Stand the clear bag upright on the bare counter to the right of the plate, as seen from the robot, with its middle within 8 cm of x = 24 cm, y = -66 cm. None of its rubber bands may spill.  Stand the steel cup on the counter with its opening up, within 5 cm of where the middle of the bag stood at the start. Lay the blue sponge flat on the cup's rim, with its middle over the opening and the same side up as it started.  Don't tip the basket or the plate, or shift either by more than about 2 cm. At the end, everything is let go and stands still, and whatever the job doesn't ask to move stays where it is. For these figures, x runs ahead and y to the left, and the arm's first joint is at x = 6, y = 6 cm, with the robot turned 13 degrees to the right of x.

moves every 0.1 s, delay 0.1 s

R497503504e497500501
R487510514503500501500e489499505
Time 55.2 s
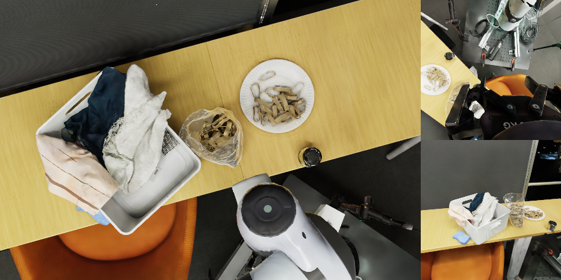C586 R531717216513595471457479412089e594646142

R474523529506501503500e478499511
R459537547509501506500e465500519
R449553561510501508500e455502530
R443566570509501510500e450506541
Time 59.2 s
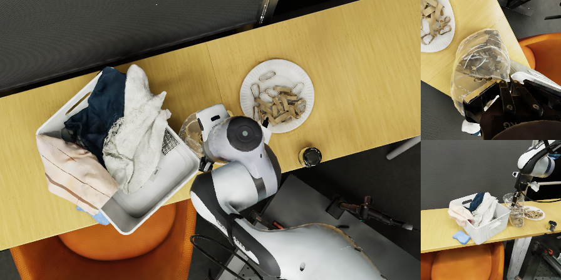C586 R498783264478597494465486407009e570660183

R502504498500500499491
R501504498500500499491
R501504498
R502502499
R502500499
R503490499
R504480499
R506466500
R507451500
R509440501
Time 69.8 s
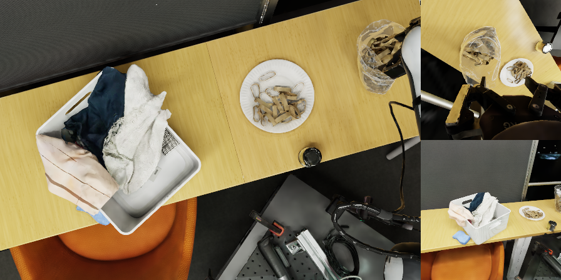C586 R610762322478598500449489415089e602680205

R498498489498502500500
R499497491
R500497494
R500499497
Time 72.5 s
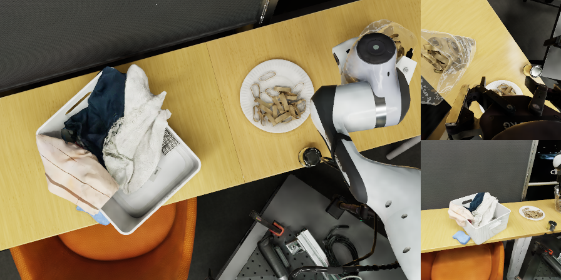C586 R593781297520597488463496407089e585668196

R484518459498491481500
R484518461499490481500
R485518462499490481500
R485518463499490482500
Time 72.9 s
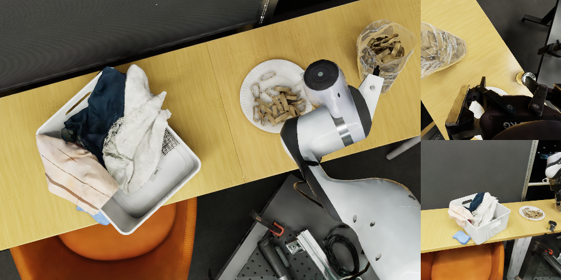C586 R587789286538592486471498404089e578666193

R485518464499490482500
R485518465499490481500
R486517466499491481500
R488516470498491482500
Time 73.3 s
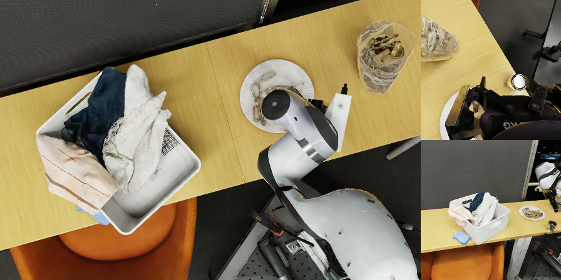C586 R580796275553584489479500402089e572667192

R492513477499493485500
R495510483499494487500
R498507488500495488500
R499505491500495489500
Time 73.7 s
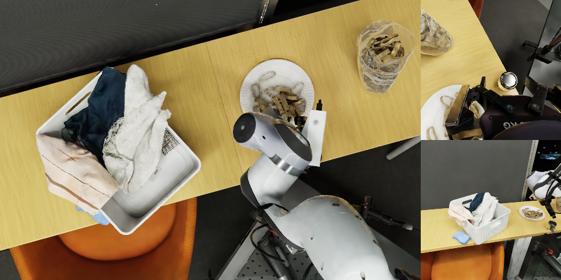C586 R575801266564577490486499401089e566668192

R499504493500496490500
R499503494500496491500
R500501496500497492500
R500500497501497493500
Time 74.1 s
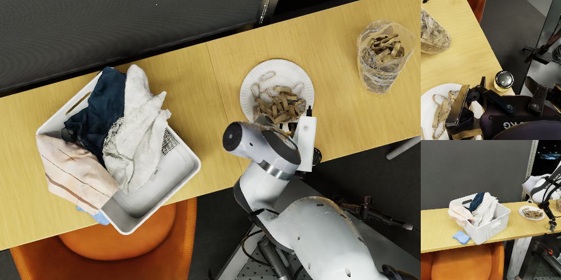C586 R574804263569572491489499401089e563670192

R500500497501497493500
R499501497501496493500
R500500498501497494500
R501499500501497494500
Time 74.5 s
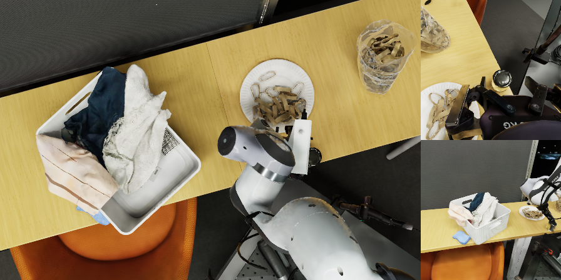C586 R573805261571570492490499401089e561671193

R502497501501498495500
R503496503501498496500
R503496503501498496500
R503496503501498496500
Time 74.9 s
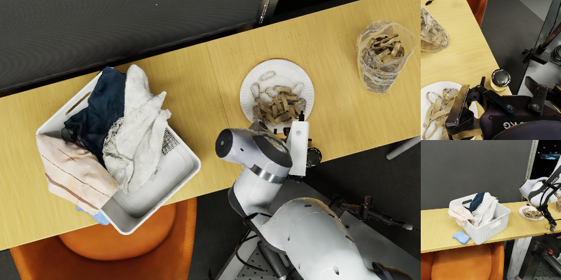C586 R573805261572569492491498400089e560672193

R501496503501499497500
R499498502
R498499501
R499500502
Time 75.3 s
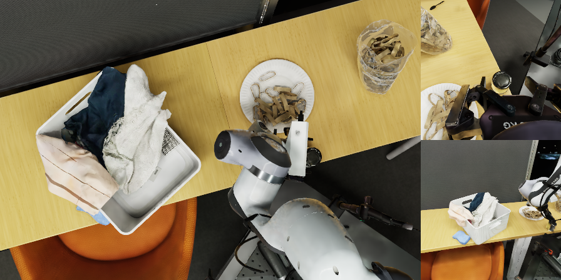C586 R573804261574567494492499400089e560672193

R499500502
hold
hold
hold
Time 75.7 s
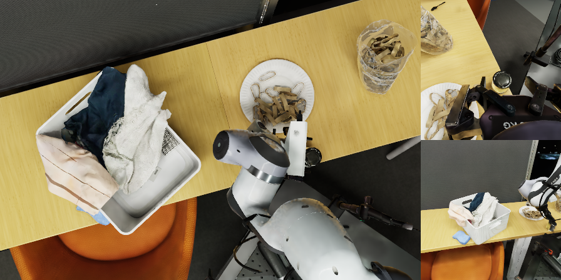C586 R573804262574567494492500400089e560672193

hold
hold
hold
hold
hold
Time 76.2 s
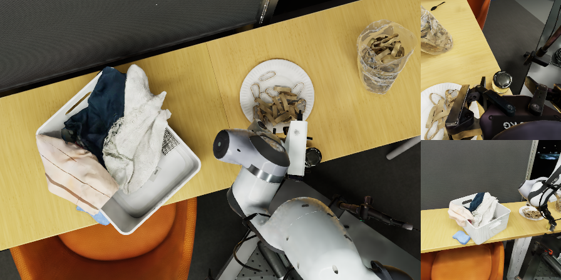C586 R573804262574567494492500400089e560672193

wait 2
R501504499
R503508499
R507520499
R510530498
R513540499
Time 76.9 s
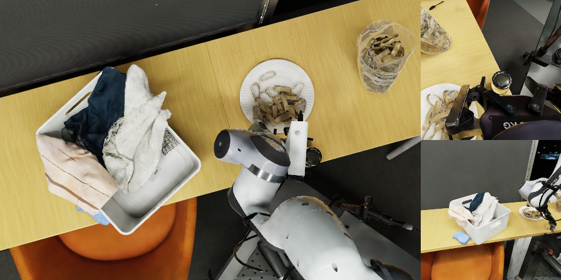C586 R574806261575566493491499400089e560673194

R514545501
R514542502
R512536503
R509528505
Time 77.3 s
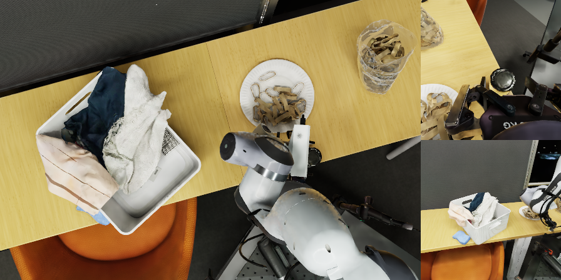C586 R578817259575566492491498400089e560678199

R507522506503499501500
R505516506503499501500
R504512506503499501500
R503508506
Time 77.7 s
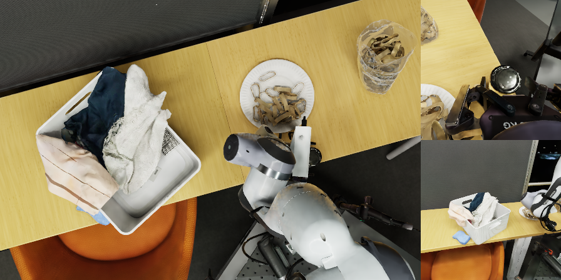C586 R580824259575566492491498400089e559682201

R502505506
R501503505502499501460
R501503505502499501460
R502502504501499501460
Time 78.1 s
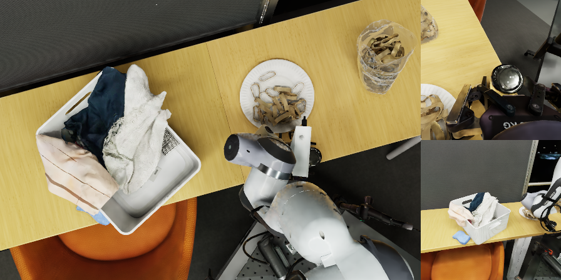C586 R580825260575566493491499400079e559683202

R501502502501499501460
R500501500501499500460
R499500499500499500460
R499500498500499500460
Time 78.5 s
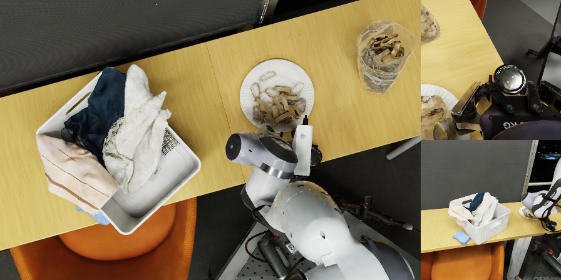C586 R581825261574567494492500400060e559683202

R499501498500500500460
R499496498
R500492498
R500481498
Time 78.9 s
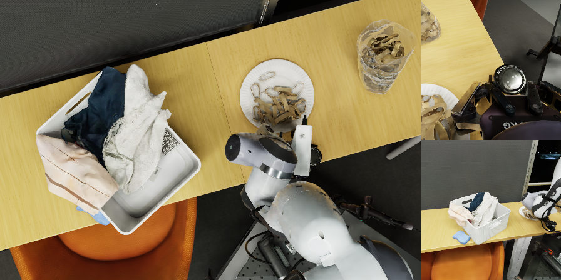C586 R581825261574567494492500400060e559683202

R500469497
R500465497
R501464496
R503470493
R504476491497500499490
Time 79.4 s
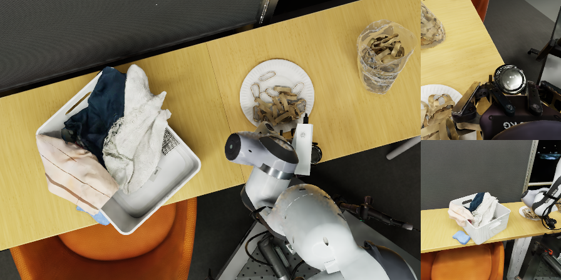C586 R580820263573568496492502400060e559680200

R504482491497500499490
R504485491496500498490
R504486493496500498490
R503486493497500498490
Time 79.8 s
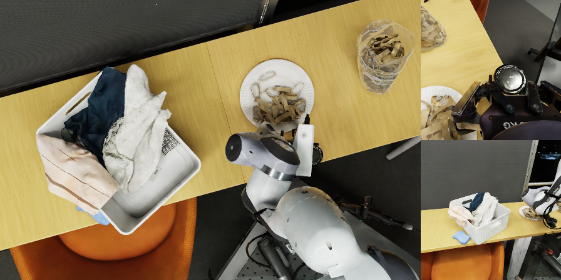C586 R580818262574568496492502400060e560678198

R502487494
R501490495
R500494496
R499498497
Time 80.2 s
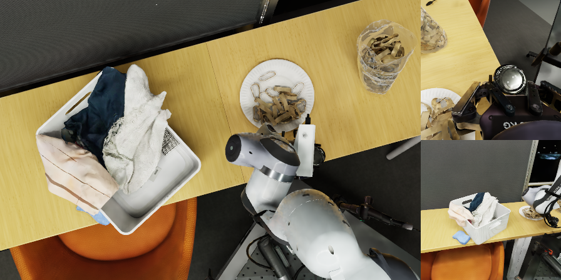C586 R581815261575566495493501400060e560676197

R499501498
R499503499
R499503500
R499503501
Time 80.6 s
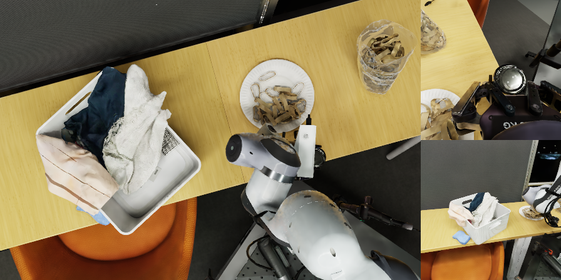C586 R581814260574567494492500400060e561676197

R499502501
R499502501
R499502501
R499502501
R499502502
R501502506500500503490
R503502511501500506490
R507502523502501513490
R512502535503502520490
R517499543504502525490
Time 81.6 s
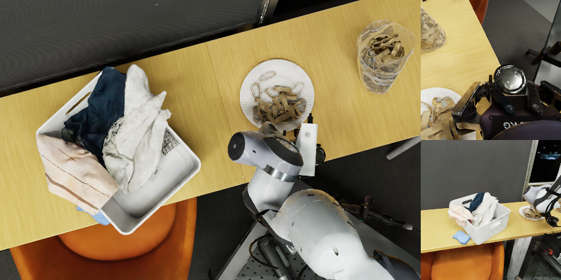C586 R581816262571571494492500400060e563675197

R520496546505502528490
R518495542505502529490
R514495537506502529490
R509497530506502529490
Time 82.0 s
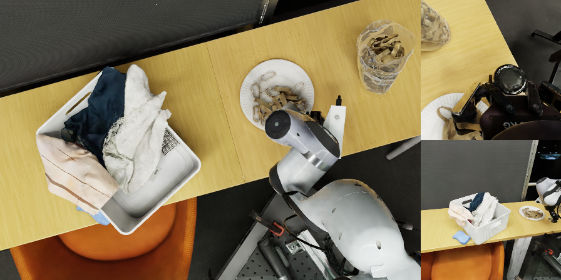C586 R587816275549587495488501401060e574673199

R507498524506501529490
R505499517506501529490
R505499511506501528490
R505499505506501528490
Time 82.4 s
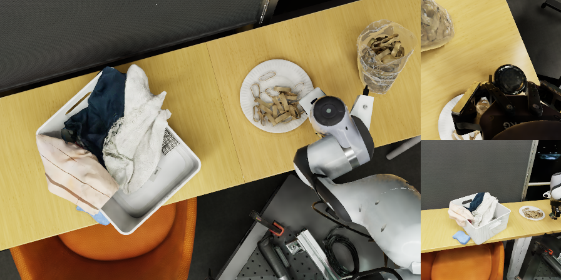C586 R589817283522597498484502401060e586672200

R505498501507501528490
R505498499507501528490
R506499498508501528490
R506500499508502528490
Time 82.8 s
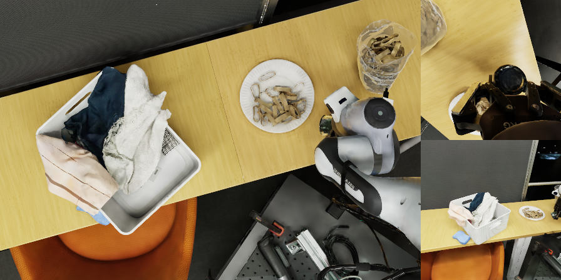C586 R591817283494600502482500402060e601672198

R506502501508502527490
R506504503508503527490
R505505505508503528490
R504506506508503528490
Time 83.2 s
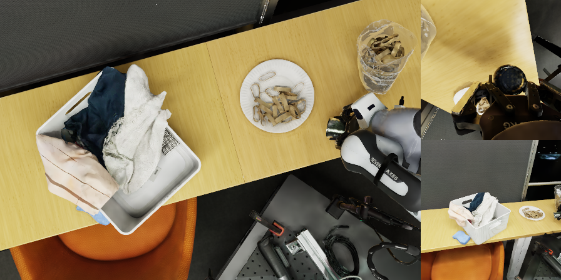C586 R593817282467594507479500402060e619675194

R504505506508503529490
R504508508507503528490
R504511511507503528490
R503516512506502521490
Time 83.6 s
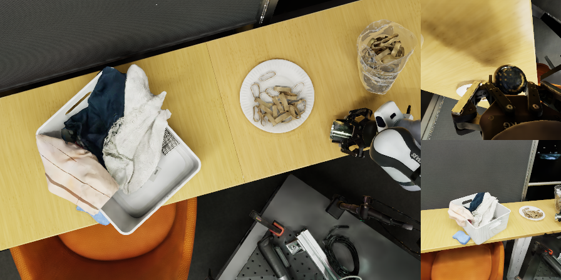C586 R594819280444582512477499403060e637684189

R501519513505502514490
R499516513504501508490
R497510512503501505490
R499504510502500502524
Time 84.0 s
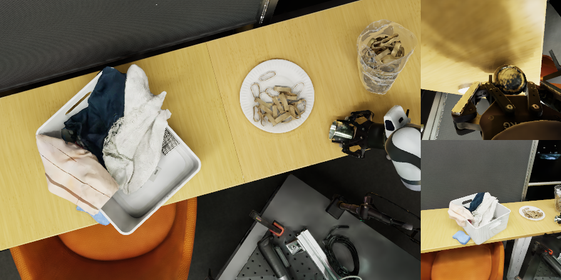C586 R595825281433573516475498403060e646695187

R502500509502500501524
R503499507502500500524
R503500506501500500516
R504501504500500496506
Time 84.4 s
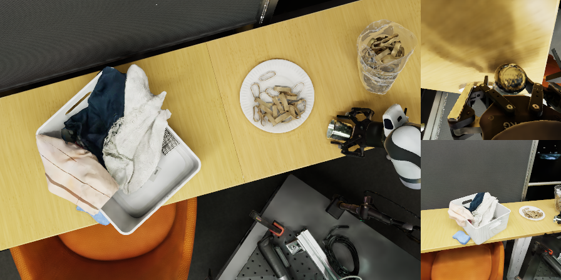C586 R594825282432572516475499403081e647696188

R504502503499500492500
R504503502497500484500
R507504500494500476500
R509503498492501470500
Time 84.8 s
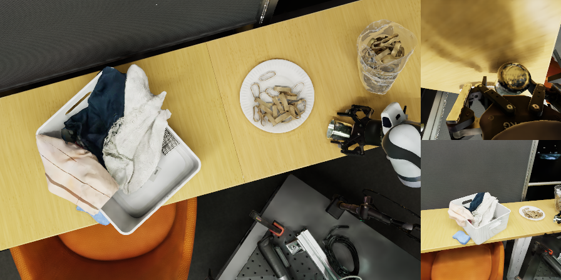C586 R593825283435574516476500403084e644695190

R510499496492501466500
R511496494492501465500
R513494493493501465500
R515493492493502466500
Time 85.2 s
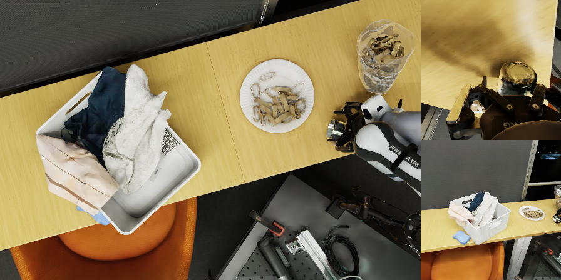C586 R593828284457590508477498403084e627686198

R516493493494502467500
R516493493495503468500
R515494493495502468500
R515494492495502469500
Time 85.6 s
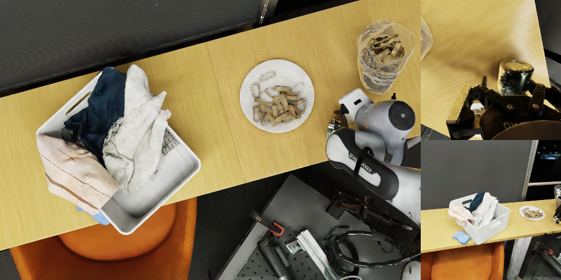C586 R595828284487599501477498403084e606679203

R514494492494502470500
R514493495494503470500
R515493498494503470500
R515493500495502470500
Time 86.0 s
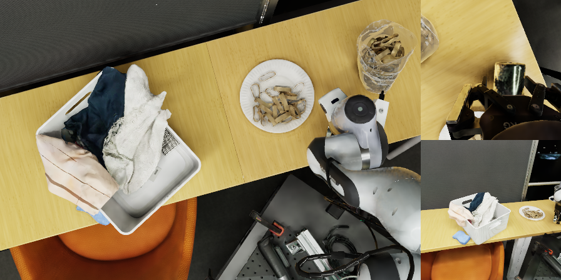C586 R597827281515599494477498403084e588678205

R515496502495502470500
R515500503496502470500
R515502504496501469500
R515503506496501469500
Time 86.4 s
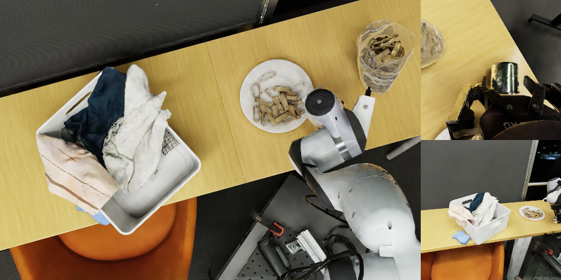C586 R598824280541590487476497403084e575680205

R515503507496501469500
R514503509497500473500
R514503510499500476500
R513503510501500483460
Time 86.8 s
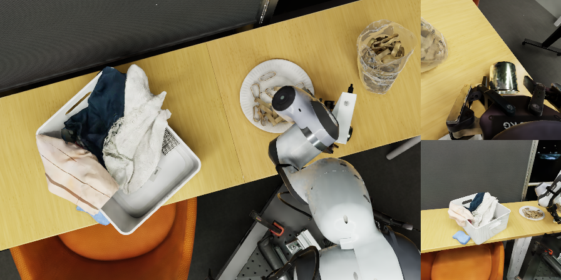C586 R599824279563575481475496403084e565688208

R513501509502500489460
R512500509503500493460
R511498507503500495460
R510498506503500495460
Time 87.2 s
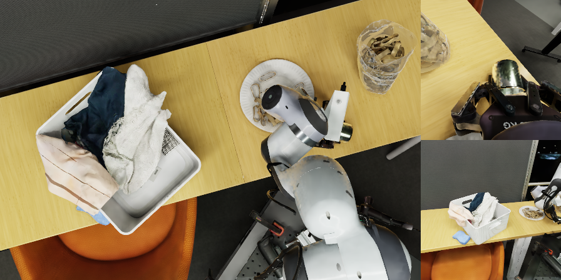C586 R600825280569570480475496403062e561693209

R508498505503500496460
R506499504502500496460
R504500502
R501496501
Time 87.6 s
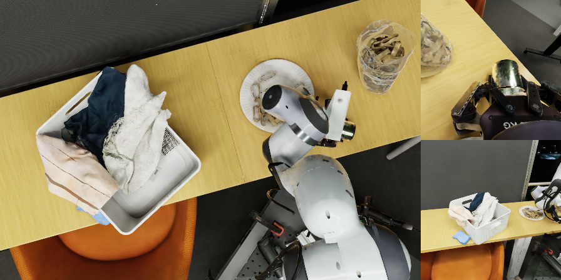C586 R602824281571568481475499403062e561694209

R499492501
R497481501
R495471500
R495469499
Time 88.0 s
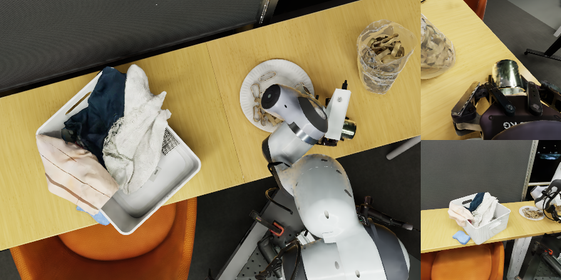C586 R603823282572566482475500403062e561694209

R495470497
R496478496
R498485493
R499491492498499503490
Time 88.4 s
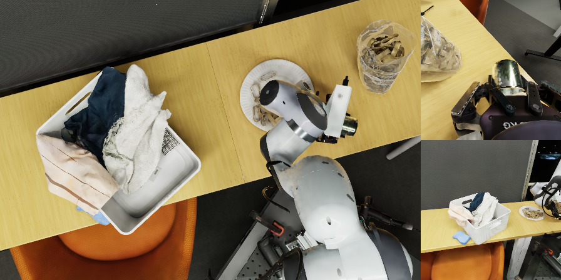C586 R601816283573566482474502403062e561691208

R499494491498499503490
R499494491498499503490
R499494491498499503490
R499495492498499503490
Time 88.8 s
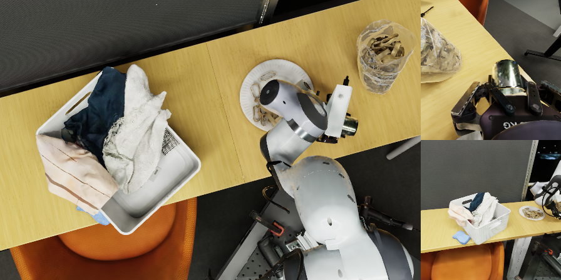C586 R602816283573566482474502403062e561690208

R498496494
R498498497
R498501499
R497503501
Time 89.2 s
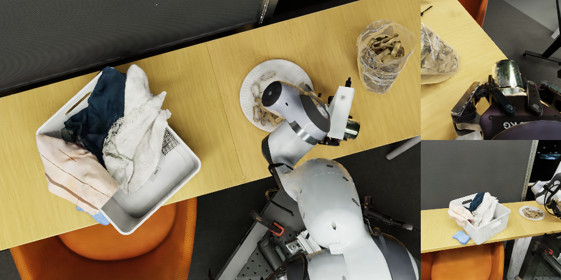C586 R602813281572567481475500403062e561688206

R498505501
R498504501
R499503501
R499503502
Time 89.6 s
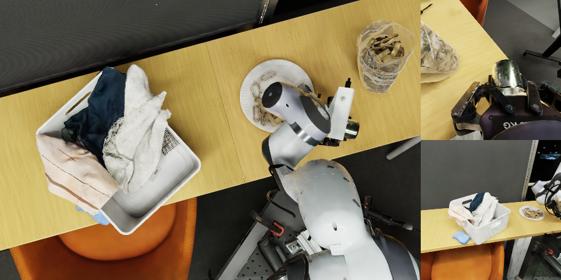C586 R601814281572567482476500403062e562687206

R500502502
R500502501
R500502501
R500502501
R496500501500500501490
R492498501501500502490
R481494501502500507490
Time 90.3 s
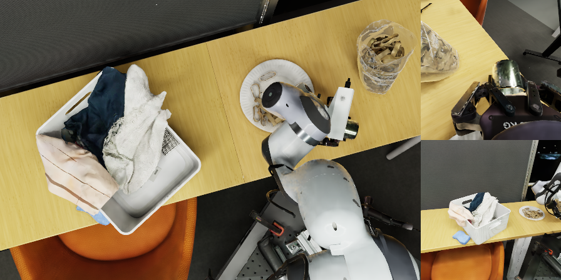C586 R601814281571568482475500403062e562687206

R471489500502500511490
R462484499503499515490
R457481496503499518490
R456482493503499520490
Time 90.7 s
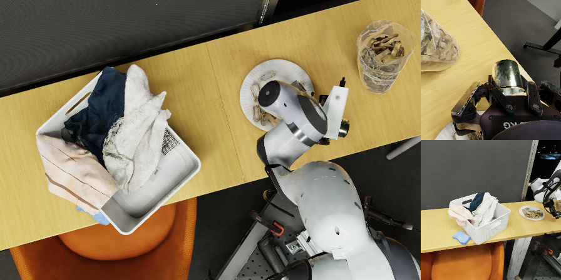C586 R592814283564575484475500403062e562684204

R456484490503499522490
R457488489504498524490
R457491488504498525490
R457493488504498525490
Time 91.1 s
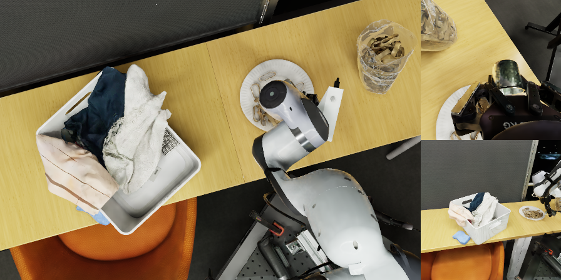C586 R577811283546588488476499403062e566677200

R456494488504498525490
R456495488504497526490
R456496488505497526490
R457496488505497526490
